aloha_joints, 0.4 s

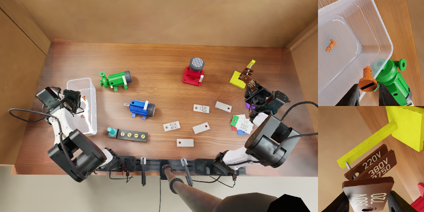R joints -37 96 38 33 -34 106, 393 -429 145, 94 -1 -35, -29 54 -79, 39. L joints 44 80 48 -19 27 -38, 308 444 154, 72 7 -69, 68 -31 67, 18. Camera -37 23 930, 36 2 -93, 4 -100 -1
[0.774, 1.394, 0.836, -0.333, 0.472, -0.667, 0.19, -0.640, 1.670, 0.659, 0.574, -0.589, 1.858, 0.42]

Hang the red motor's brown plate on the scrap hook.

[0.821, 1.466, 0.880, -0.355, 0.486, -0.595, 0.14, -0.637, 1.670, 0.673, 0.590, -0.599, 1.876, 0.31]
